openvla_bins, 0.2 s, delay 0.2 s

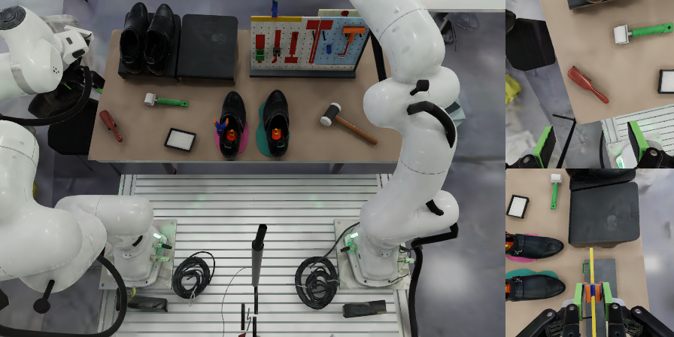R 71 -527 1092, -49 33 80, 1 -92 39, 20. L -497 -240 1091, 3 22 97, 99 16 -7, 81. Camera 1175, 0 -39 -92

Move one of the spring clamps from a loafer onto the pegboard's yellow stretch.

128 129 130 128 128 128 0 128 128 128 128 128 128 255
